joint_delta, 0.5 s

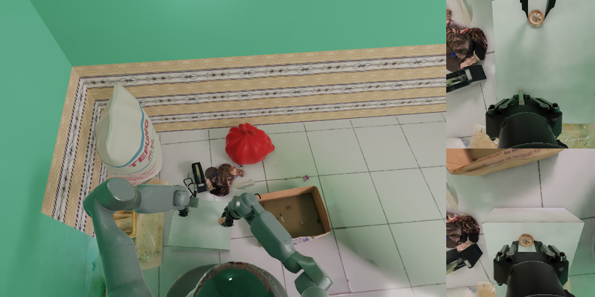R joints -36 77 -14 77 143 35 69, 410 34 128, 0 33 -94, -100 4 1, 36. L joints -26 -62 116 -81 -51 25 17, 455 212 129, 10 -1 -99, -99 5 -10, 10. Camera 69 21 1528, 47 1 -88, 4 -100 0

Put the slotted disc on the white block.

R502501500500500498500494 L498500500501500498499494
